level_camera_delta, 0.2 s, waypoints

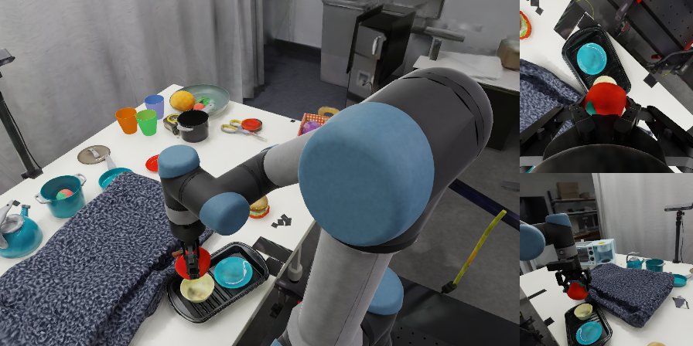R -152 749 594, -1 100 0, 18 0 -98, 73. Camera 892, 0 64 77, 100 0 0

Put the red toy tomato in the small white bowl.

R500511500500500500459
